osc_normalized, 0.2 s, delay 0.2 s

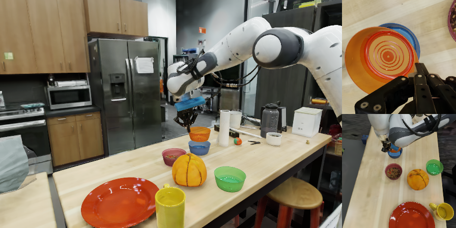R 688 -3 131, -8 -19 -98, 35 91 -21, 2. Camera -49 645 463, 78 -57 -24, -59 -81 -2

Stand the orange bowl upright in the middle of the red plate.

[0.024, 0.176, 0.000, 0.000, 0.000, 0.000, 0.99]
